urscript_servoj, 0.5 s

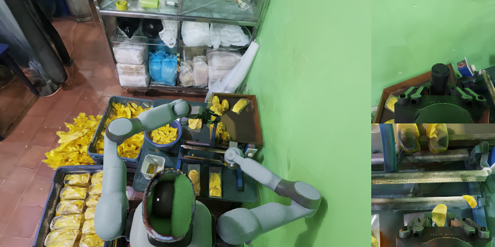R joints 10 24 -63 109 132 -28 58, 461 -291 139, 30 -4 -95, -11 -99 0, 26. L joints -39 -79 84 -62 -64 -2 31, 640 -219 362, 21 -81 -55, -89 7 -45, 29. Camera -105 -36 1387, 56 2 -83, 7 -100 3
servoj([0.1736, 0.4222, -1.0969, 1.9028, 2.3009, -0.4801, 1.0194]) # right
rq_move(191) # right
servoj([-0.6772, -1.3853, 1.4592, -1.0769, -1.1134, -0.0299, 0.5434]) # left
rq_move(183) # left

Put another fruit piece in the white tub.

servoj([0.2090, 0.6751, -1.0523, 2.0026, 2.5142, -0.2635, 1.2593]) # right
rq_move(204) # right
servoj([-0.6789, -1.3840, 1.4595, -1.0774, -1.1124, -0.0282, 0.5399]) # left
rq_move(255) # left
